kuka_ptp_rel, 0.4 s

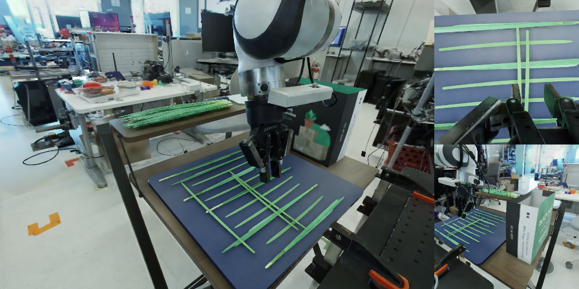R joints 13 36 -4 -113 8 131 5, 510 100 95, -33 2 -94, 2 100 2, 34. Camera 290 437 361, 68 -57 -46, -62 -78 4

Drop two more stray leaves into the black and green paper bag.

PTP_REL {A1 -0.34, A2 3.57, A3 0.41, A4 1.48, A5 0.16, A6 1.88, A7 -0.35}
GRIP(33.9)
